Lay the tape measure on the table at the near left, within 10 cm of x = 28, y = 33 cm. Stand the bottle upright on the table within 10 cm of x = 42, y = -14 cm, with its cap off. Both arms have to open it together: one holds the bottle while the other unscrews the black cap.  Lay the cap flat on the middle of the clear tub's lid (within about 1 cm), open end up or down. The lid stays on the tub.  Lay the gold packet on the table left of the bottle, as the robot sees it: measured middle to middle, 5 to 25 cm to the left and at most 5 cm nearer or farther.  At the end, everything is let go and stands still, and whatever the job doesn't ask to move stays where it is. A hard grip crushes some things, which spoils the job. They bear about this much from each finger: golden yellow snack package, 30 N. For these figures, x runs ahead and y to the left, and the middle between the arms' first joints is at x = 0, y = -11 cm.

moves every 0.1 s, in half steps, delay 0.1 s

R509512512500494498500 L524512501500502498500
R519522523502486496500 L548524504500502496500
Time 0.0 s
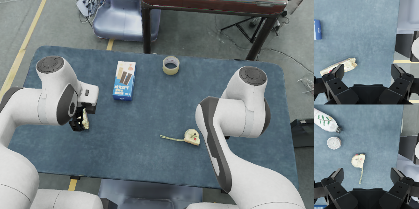C564 R566719330500600500491500400085e555634213 L440721339502600497494497400085e430635223

R528536535502480494500 L574538504500504494500
R538548542502476492500 L594550505498504492500
R542558544500474492500 L602560505497504490500
R544562544498474492500 L602562505495502490500
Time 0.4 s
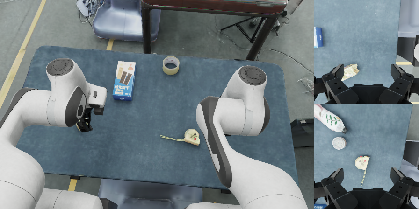C564 R569721335502600503500503400085e555633216 L449724339504600498490498401085e430634224

R544562544498472492500 L600562505495502490500
R542560544500472492500 L598560505495502490500
R542556546499472490500 L598560507495502490500
R542554546499472490500 L598558505495502490500
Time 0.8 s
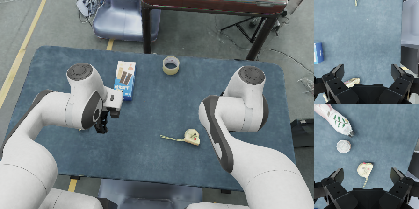C564 R575729341505600505513504401085e557630225 L463731340507600498487499401085e430632231

R540552546499472490500 L598558505496502492500
R540552548500472492500 L600558505496502492500
R543550550500472492500 L600558505495500490500
R545550550499474490500 L602556507495500490500
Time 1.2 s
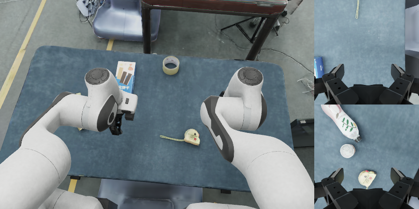C564 R579735347508599507525505403085e558628233 L476738341511599497484499401085e431629239

R545550552499474490500 L603556509495500490500
R543552552499472490500 L603554509493502490500
R543552552499472490500 L605556509493502490500
R545554552499472490500 L605556509494502492500
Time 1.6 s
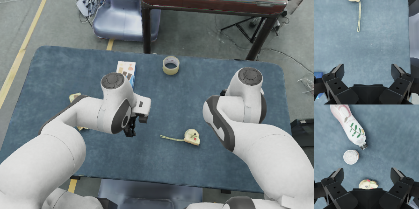C564 R584741353511599510537506407085e560627243 L489745341515599497481500402085e434627248

R545554552499472490500 L605556511494502492500
R545554552499472490500 L605558509493500490500
R545552552499472490500 L607558509495500490500
R547552552499472490500 L605558509495500490500
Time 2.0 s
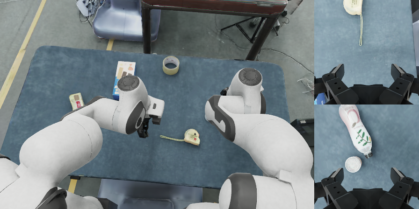C564 R589748360513598513549505413085e562627253 L502751342518598495478499403085e439627260

R547552552499474490500 L604558507495500490500
R547554552501474490500 L604558507493500490500
R547554552501472490500 L605558509493500490500
R547556550501472490500 L605558509494502492500
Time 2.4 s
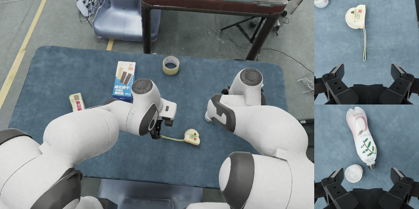C564 R594754366514598517560505420085e563628263 L515758342521598494475500403085e445628271

R545556550499472490500 L607558509496502492500
R545556550499472490500 L607560509495500490500
R541552550499474490500 L600558507496500492500
R532542540500480492500 L578546506496498492500
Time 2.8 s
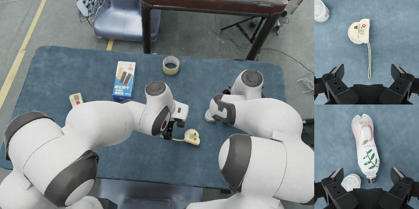C564 R600760372516597520570503429085e565631272 L529764343525597493472500404085e452632281

R528538535500484494500 L568542507496498494500
R526532531500486494500 L558534505496498494500
R523528529502486496500 L554530505498498494500
R519526525502488496500 L550528503
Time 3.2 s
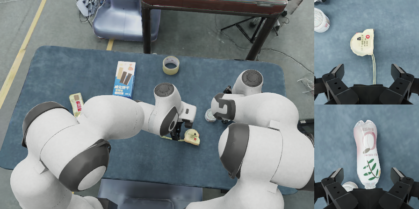C564 R604764377517596521575501434085e566634279 L537769344527596491470500404085e457635288

R517524521500488498500 L544526502
R511524519500490498500 L538524500
R509522520500492498500 L534522500
R507522520502492500500 L532522500498498498500
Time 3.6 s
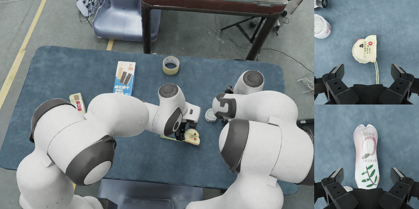C564 R606766379518596522578500438085e567635282 L542771344528596491470500405085e459637291

R507522518500492500500 L530522502
R507520518500492500500 L528522503
R505518514 L524520503
R503516514 L518518501
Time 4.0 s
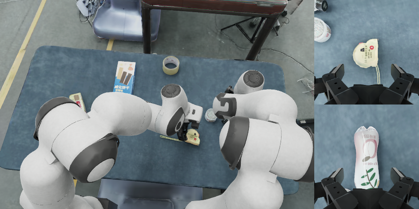C564 R607768380518596523580499440085e568636284 L545772344529595490469500405085e461639292

R501514510 L514516501
R501512510 L512514501
R500512508 L510512501
R500512508 L510512501
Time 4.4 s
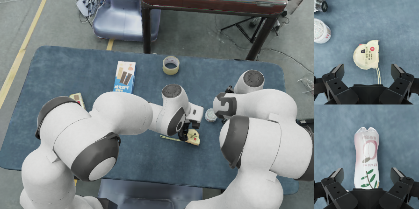C564 R607768381518596523581499441085e568636284 L546773344529595490470500405085e461639293

R500512508 L510512501
R500510506 L506510502
R498506504 L502506502
L498502504
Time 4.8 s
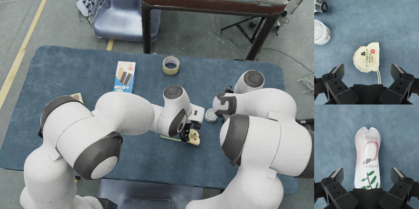C564 R607770381517596523581500442085e569637286 L547775344530595490471499404085e462640294

L496498504
R500496498 L496496504
R500496498 L496496500
R500496498 L498496498
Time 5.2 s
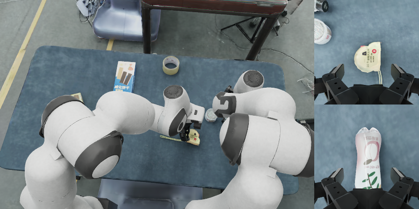C564 R607770382517596523581500442085e569637286 L547775345529595491471500404085e463641295

R500496498 L498498496
R500496498 L498498496
R500496496 L496498498
R500496496 L496498498
R500496496 L496498498
R500496496 L496498498
R500496496 L496498498
R500496496 L496498498
R500496496 L496498498
R500496496 L498498498
R500496496 L498498498
R498498496 L498498498
R498500496 L498498498
R498500496 L498498498
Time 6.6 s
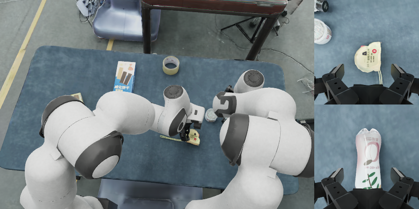C564 R607769382517596524581500442085e569637286 L547775345529595491471500404085e463641294

R498502494 L498498498
R498502494 L498498498
R498502494
R498500496
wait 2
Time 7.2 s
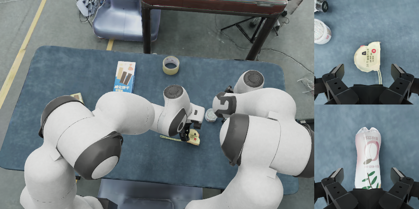C564 R607770381517596524581500442085e569637286 L547775345529595491471500404085e463640294

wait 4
R506524506 L506520498
R511546511 L512538497
R517566517 L518556497
R521580525502502500500 L526568499
R524584531 L530572500
R524574535 L530562504
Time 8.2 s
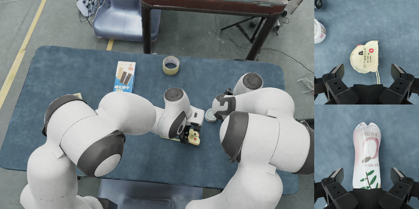C564 R607775380517596523581500441085e570639289 L547779343528595490470499405085e464642296

R522564539 L531552510
R520554539 L531542514
R518546539 L529536515
R516542537 L527534515
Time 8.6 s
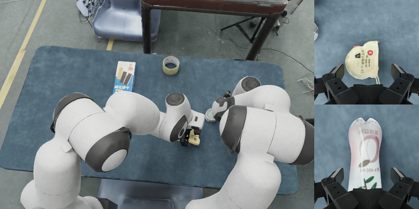C564 R609782381517596522581499441085e571643294 L548785342528596489470498405085e467645299

R514540535 L527534513
R514540533 L527534513
R514540531 L527534513
R512538531 L527530513
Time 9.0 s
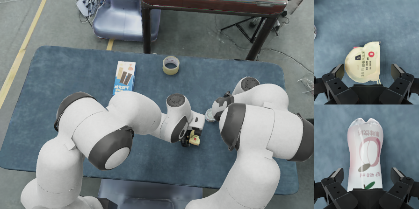C564 R610784382517596522581499441085e572645297 L549788342528596489470498405085e468647301

R512534529 L525526513
R510528530 L523520513
R509524528 L521518513
R507522528 L519516513
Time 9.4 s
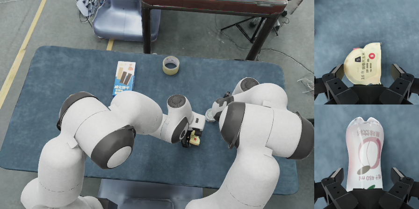C564 R610786383517596522581499441085e572646298 L550789342528595489470498405085e469648302

R507522528 L517516511
R507522526 L512514507
R507522522 L506508504
R505520516
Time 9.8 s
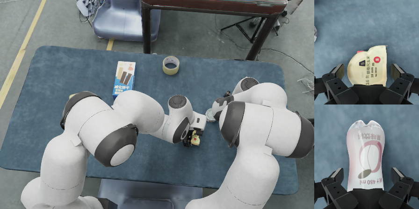C564 R611787385517596523581500441085e573647299 L552791343529595491471499404085e471650303

R503512510
R500504504 L498494500
R498494500 L498494498
R496490498 L496494498
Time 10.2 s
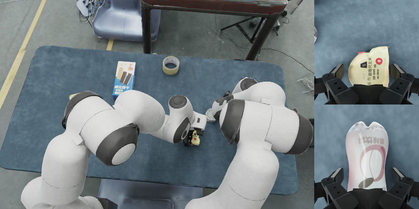C564 R612790387517596524581500441085e574650302 L552792343529595491471499404085e471651304

R496490496 L496494498
R498492494 L496494498
R498492494 L496494498
R498492494 L496494498
R498492494 L496494498
R498492494 L496496496
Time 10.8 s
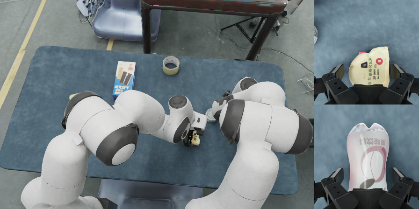C564 R612790387517596524581500441085e574650302 L553792344529595491471500404085e471651304

R498494492 L496498496
R497498490 L494500494
R495500490 L494500494
R497502490 L496500496
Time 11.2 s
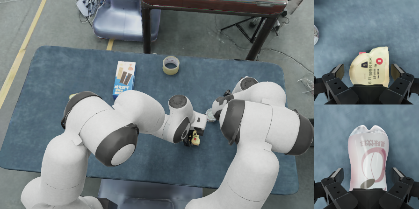C564 R612789387517595525581501441085e574649302 L552791344529595491471500404085e471651303

R498500494
hold
hold
hold
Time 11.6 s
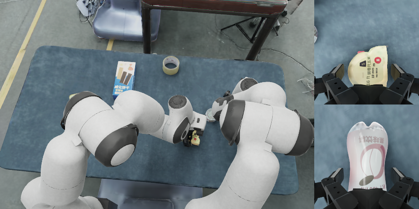C564 R611789386517596524581501441085e574649301 L552791343529595491471500404085e471650303

hold
hold
hold
R500502502500500498460 L500500500500500498460
R500502502500500498460 L500500500500500498460
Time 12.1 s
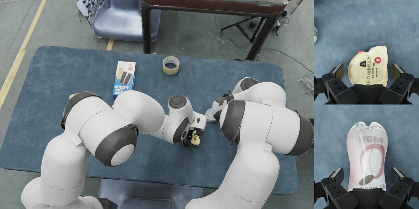C564 R611789386517596524581500441083e574649301 L552791343529595491471500404085e471650303

R500502502500500498460 L500500500500500498460
R502502500500500500460 L500500500500500498460
R502502500500500500460 L500502500500500498460
R502504500500502500460 L502500500500500498460
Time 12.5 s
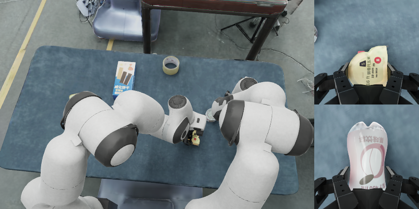C564 R611789386517596524581500441061e573649301 L552791343529595491471500404061e471650303

R502504500500502500460 L502500500500500498460
R502504500
R502504500
R502504500
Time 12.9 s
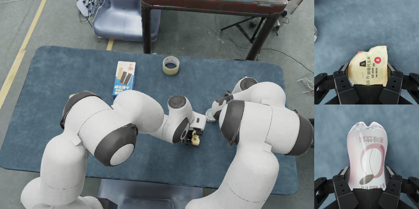C564 R611788386517596524581500441061e573649301 L552791343529595491471499404061e470650303

R502504500
R502504500
R502504500
R502504500
R502504500
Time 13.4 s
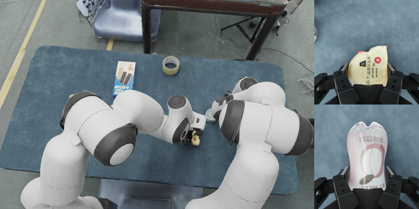C564 R611788386517596524580500440061e573649301 L552791343529595491471500404061e470650303

R502504500
R502504500
R502504500
R502504500
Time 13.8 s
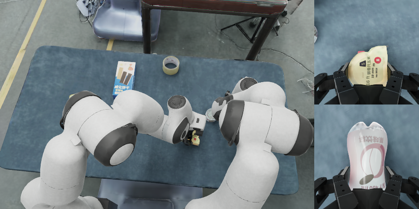C564 R611788386517596524580500440060e573649301 L552791343530595491471500404061e470650303

R502476500 L502474500
R502448500498500502490 L500446500
R500402500496502504490 L468418500
R498358502494502508490 L434396497
R482340505495504514490 L401412491
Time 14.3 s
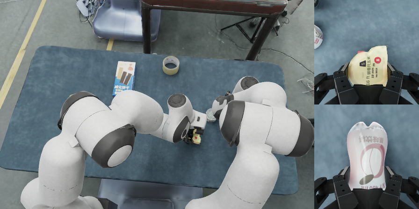C564 R611787385517596520579499439060e573647299 L552786344531595492471501404061e468648301

R481360511501502512490 L409438489
R466374506499500514490 L401466485
R458392500497500518490 L403484481
R462420498497498516490 L425492480
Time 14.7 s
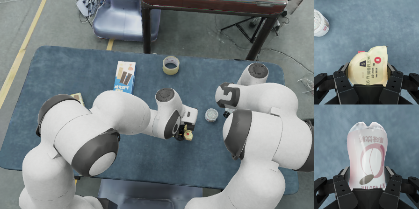C564 R609771384512598516576501435060e572640289 L540778345531595492471502404061e460640295

R454432498497500518490 L419492484
R448440499495502520490 L415488486
R436444495493504524490 L403486487
R450446501497502520490 L421484488
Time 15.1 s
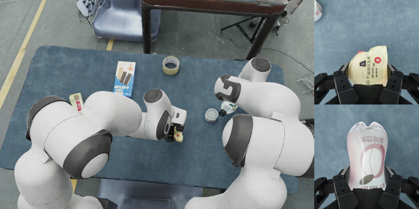C564 R602767382503600509573504431060e570637285 L529779344531595491471500404061e456637293

R446448503497502520490 L417484488
R442450499495502524490 L415482486
R434452495493504526490 L405484485
R448454501497502522490 L423484484
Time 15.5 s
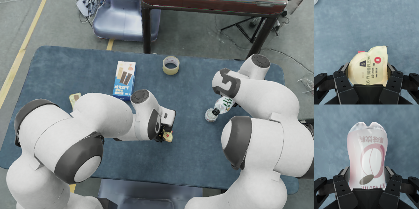C564 R592766379491600502567508427060e569637285 L515779344531595492471501404061e452635289

R446454501497502522490 L419484484
R440454499495504524490 L417482484
R430454498493506528490 L409482485
R446454503497504522490 L427482486
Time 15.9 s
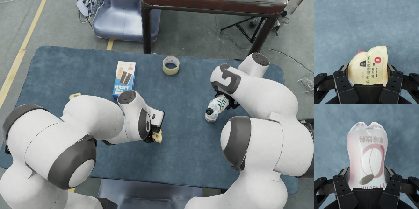C564 R585766377482598497564510424060e569637285 L505779343530595492471501404061e449633286

R444454505497504522490 L421482486
R440456503497506524490 L417484488
R430458500493510528490 L405484487
R444458505497506522490 L423484488
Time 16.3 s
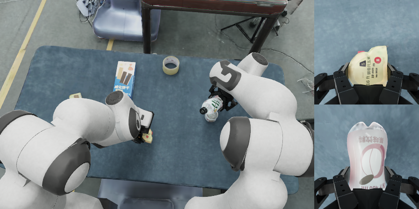C564 R576765374471595493559512420060e569637285 L494779343530595492471501404061e446631283

R442460505497508522490 L421484488
R436462505495510524490 L419482488
R428462502491512528490 L411484487
R442464505495508522490 L429484488
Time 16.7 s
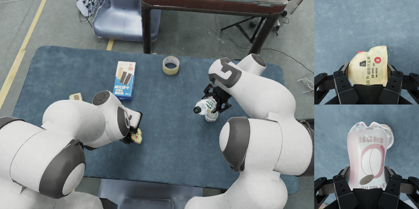C564 R568764372461591489554513417060e568637285 L482779342529595492471501404061e443630280

R442468505495508524490 L425484486
R436470505493510526490 L421484486
R428470502492512530490 L411484487
R442472505495510524490 L427484488
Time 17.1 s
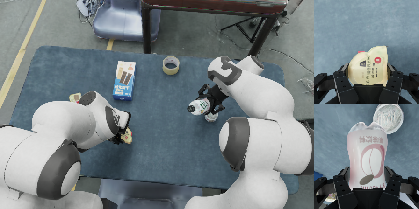C564 R559764369451586486548514414060e568637285 L470779342530595492471501404061e441629277

R440472505493510524490 L421484486
R436470503493512526490 L417486486
R426470500491512528490 L407486485
R442470503495510524490 L425486484
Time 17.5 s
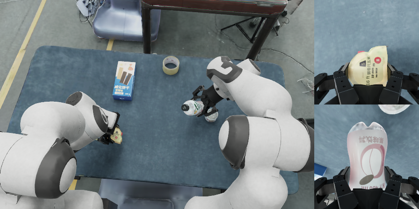C564 R549764367439578484541513410060e569638287 L457779342530595493472502404061e438628276

R440470499493510524490 L423486484
R434470497491512526490 L419486484
R426468494490512531490 L409486483
R440470497493510524490 L425486484
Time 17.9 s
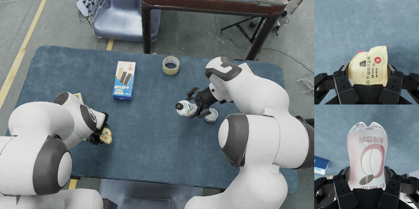C564 R542764366432571483536511407060e569639289 L447779342530595493472502404061e435628275

R440470497493510526490 L423486484
R436468497493512528490 L419486484
R426466496492514530490 L411486485
R442468499495510524490 L429486486
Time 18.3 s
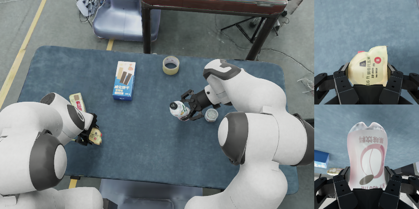C564 R533764364424562482529509405060e569640291 L435779341530595493472502404061e433628275

R438468497493510526490 L425484490
R434466497493512528490 L419484492
R426464496492514532490 L410486493
R442466499493510526490 L425488492
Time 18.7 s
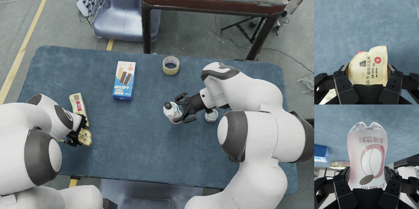C564 R525764361417553483523505403060e569641292 L424778340530595493472502404061e430628274

R440468497493510526490 L421492492494502498490
R436468497493512528490 L417494490494504500490
R428468498492514532490 L405498491492504500490
R442468499495510528490 L423500492492504498490
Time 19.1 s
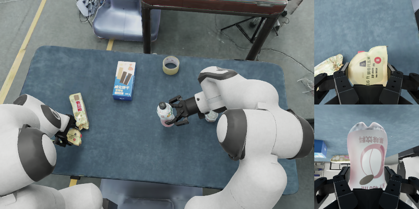C564 R516764359411543484518501402060e569643295 L413777339529595495472503404061e428628274

R454484500497508524490 L419510492492504498490
R464496506501508520490 L417520492492504498490
R468502510503508520490 L415524490490504499490
R475506513507506518490 L429538490490504499490
